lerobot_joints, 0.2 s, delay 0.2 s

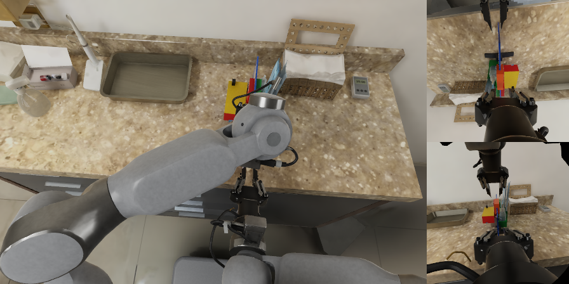R joints -89 -63 98 139 162 25 80, 432 -54 151, 93 -4 -35, -4 -100 -1, 17. L joints -83 -78 80 -80 -7 -30 69, 574 -54 220, 65 -5 -76, 10 100 2, 34. Camera 176 24 821, 43 3 -90, 8 -100 0
{"right_j1.pos": -89.0, "right_j2.pos": -62.9, "right_j3.pos": 98.1, "right_j4.pos": 138.6, "right_j5.pos": 161.8, "right_j6.pos": 25.2, "right_j7.pos": 80.4, "right_grip.pos": 20, "left_j1.pos": -83.0, "left_j2.pos": -78.3, "left_j3.pos": 80.0, "left_j4.pos": -79.8, "left_j5.pos": -7.0, "left_j6.pos": -29.7, "left_j7.pos": 69.1, "left_grip.pos": 39}

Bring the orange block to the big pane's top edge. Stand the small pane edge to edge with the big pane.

{"right_j1.pos": -86.9, "right_j2.pos": -43.9, "right_j3.pos": 96.0, "right_j4.pos": 140.3, "right_j5.pos": 162.7, "right_j6.pos": 4.1, "right_j7.pos": 72.3, "right_grip.pos": 20, "left_j1.pos": -81.0, "left_j2.pos": -65.2, "left_j3.pos": 78.4, "left_j4.pos": -87.1, "left_j5.pos": 2.3, "left_j6.pos": -40.0, "left_j7.pos": 61.9, "left_grip.pos": 39}
